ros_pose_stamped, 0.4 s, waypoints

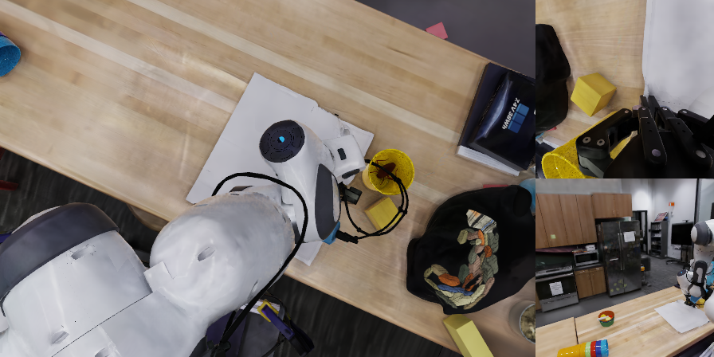R 329 -344 41, -11 -41 -91, 19 89 -42, 9. Camera 265 -203 1062, 6 1 -100, 24 -97 1
pose: {position: {x: 0.3294, y: -0.3437, z: 0.0406}, orientation: {x: -0.105, y: -0.970, z: 0.214, w: 0.035}}
gripper: {position: 0.0090}

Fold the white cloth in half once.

pose: {position: {x: 0.3359, y: -0.3458, z: 0.0339}, orientation: {x: -0.106, y: -0.971, z: 0.211, w: 0.023}}
gripper: {position: 0.0000}
